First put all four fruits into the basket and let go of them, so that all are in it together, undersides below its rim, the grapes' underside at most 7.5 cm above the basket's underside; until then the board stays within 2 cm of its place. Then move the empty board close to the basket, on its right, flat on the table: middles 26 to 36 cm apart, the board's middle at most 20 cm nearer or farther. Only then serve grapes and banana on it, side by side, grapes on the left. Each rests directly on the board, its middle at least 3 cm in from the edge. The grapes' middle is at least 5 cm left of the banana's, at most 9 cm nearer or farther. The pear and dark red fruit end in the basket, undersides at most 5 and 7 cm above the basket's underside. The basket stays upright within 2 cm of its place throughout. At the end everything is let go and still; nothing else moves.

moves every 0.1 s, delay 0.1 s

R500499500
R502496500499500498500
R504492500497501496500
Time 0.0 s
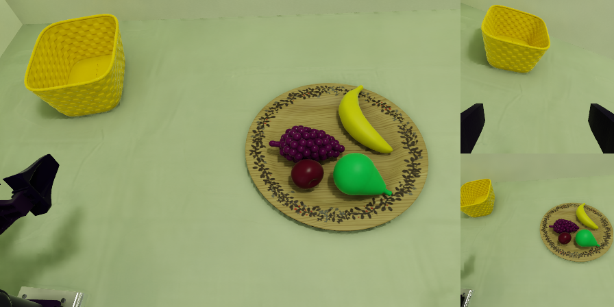C556 R420587305510535593595470501102

R507487501495502493500
R510481503493502491500
R513477504492502489500
R516473506490502487500
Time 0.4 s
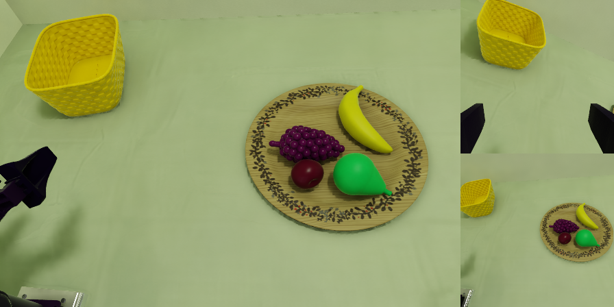C556 R422582305514540591593462503102

R520471508488503485500
R524470511486503484500
R528469514485503483500
R532470517483502483500
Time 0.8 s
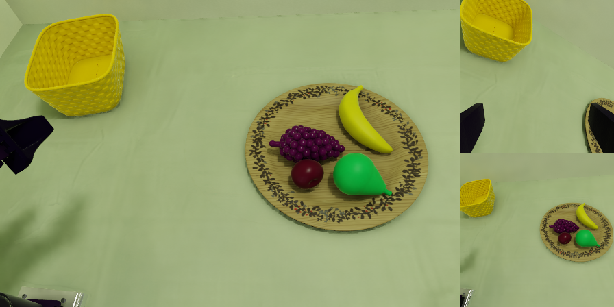C556 R429572309523550583586449507102

R537471520481501483500
R541473523479500484500
R545477525478499486500
R551481526478499488500
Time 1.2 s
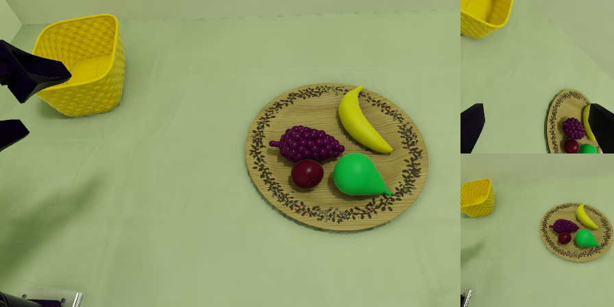C556 R441562317534562570575437520102

R558487525476498488500
R563492524476497489500
R568499521475496491500
R572506517475496493500
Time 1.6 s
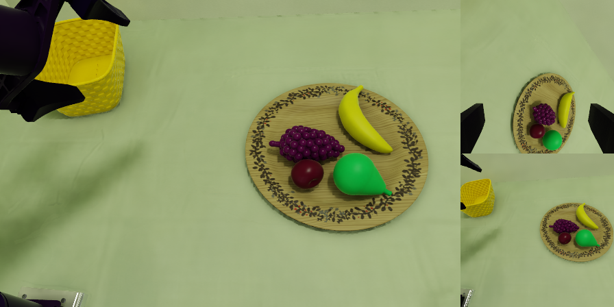C556 R461559327540575552567437540102

R575513512475496495500
R576518507476495497500
R577524501476494498500
R575530495477494500500
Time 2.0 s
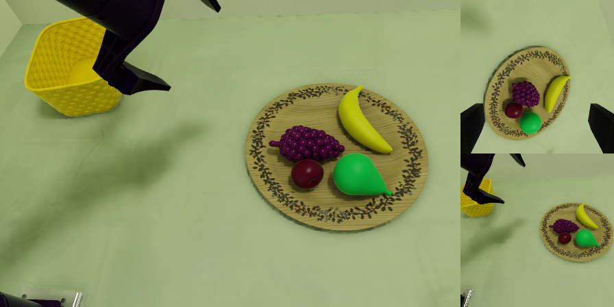C556 R483564332541584535562446557102

R572534489478494501500
R568537483480494503500
R563539479482494504500
R557539475483495505500
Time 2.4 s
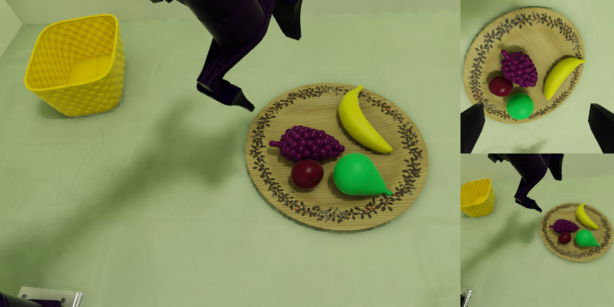C556 R506577330537591518559463572102

R551539473485495505500
R544537472486495505500
R537533473488496505500
R530529474490496505500
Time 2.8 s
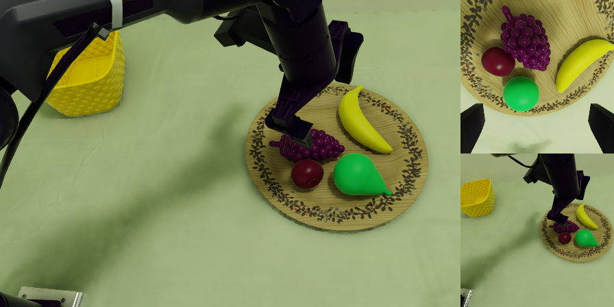C556 R524592322530595504555479581102

R524524477492497505500
R518518481494498504500
R511510485496499502500
R506504490
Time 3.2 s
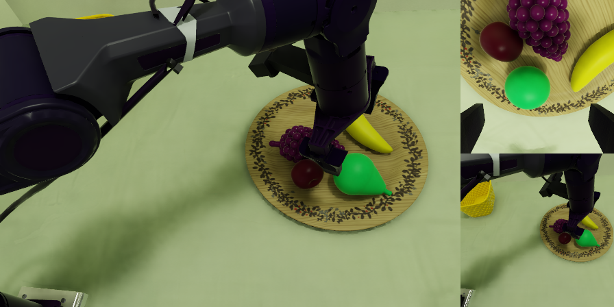C556 R530600318526597499554486583102

R504500493
R503499494
R503499494
R503499494
R502499495
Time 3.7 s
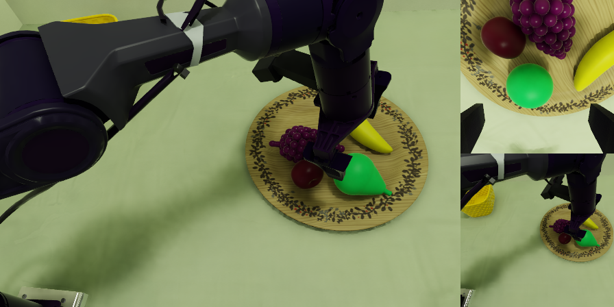C556 R531600317526597498553487584102

R501500497
hold
hold
hold
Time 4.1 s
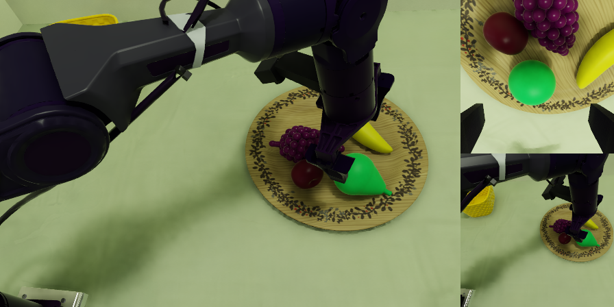C556 R531600316526597497554488584102

hold
R502510498500500501492
R504520497500501501492
R506529497
R506531498
R505525499
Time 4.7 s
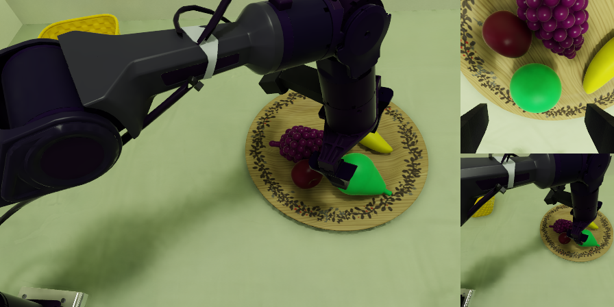C556 R532607314524597497554490583095

R504521499
R504517499
R503516500
R502514500
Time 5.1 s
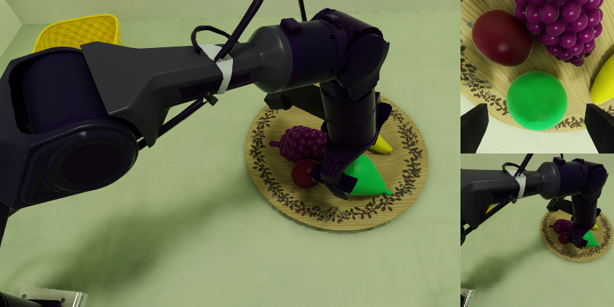C556 R533613314524597497554489584095

R502513500
R502512500
R502511500
R501512500500501500500
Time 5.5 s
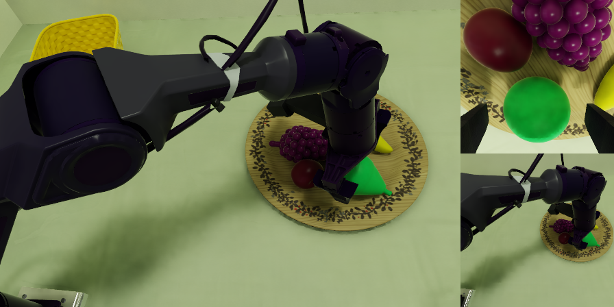C556 R534616314524597497554490584095

R501510500
R500506500500501500460
R500504500500501500460
R501502500501501500460
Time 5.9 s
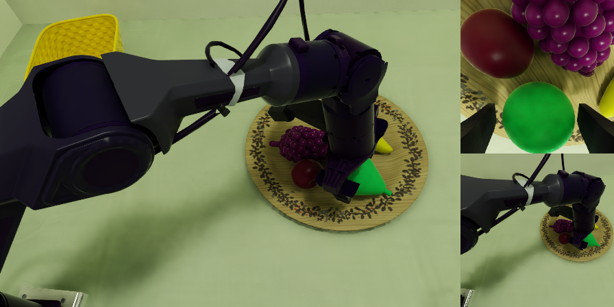C556 R534618314523597496554490584064

R500502501501501500460
R500501501500500500460
R500501501501500500460
R500501500
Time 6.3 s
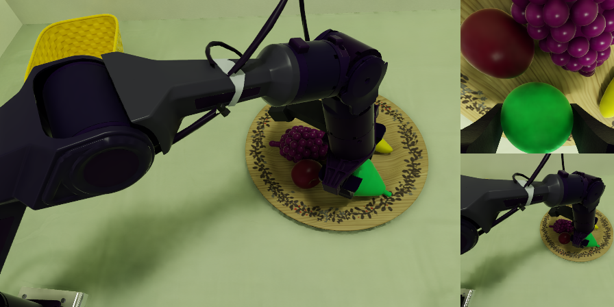C556 R534618314523597496554490584063

hold
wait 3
R496486501
R493470502
R482455506501499500490
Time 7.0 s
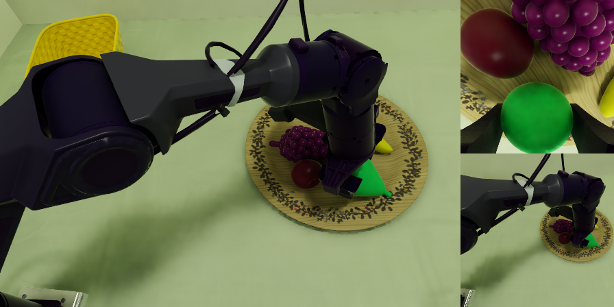C556 R534617314524597497554489583062

R472445511501497500490
R464453517502496501490
R459466522502494502490
R456480523502494503490
